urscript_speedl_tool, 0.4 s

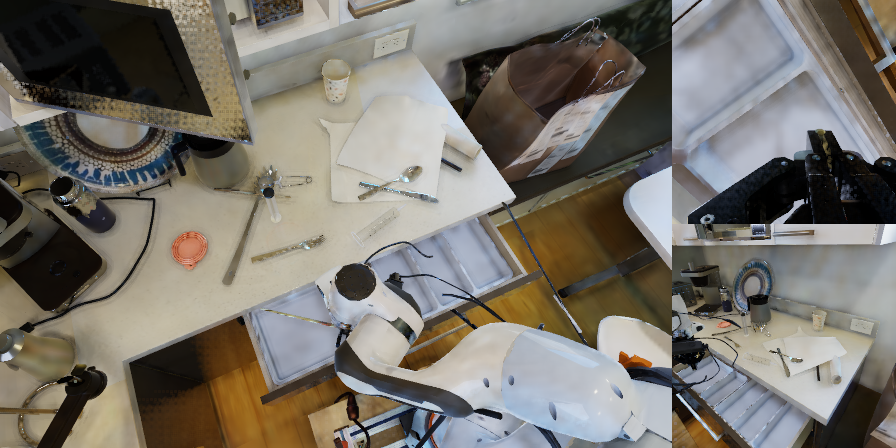R 24 1010 201, -2 100 -3, -22 -3 -98, 6. Camera 1030, 0 90 43, 100 0 0

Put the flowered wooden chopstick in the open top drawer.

speedl(in_tool([-0.040, -0.034, 0.154, -0.05, 0.02, 0.11]), a=5)
rq_move(255)
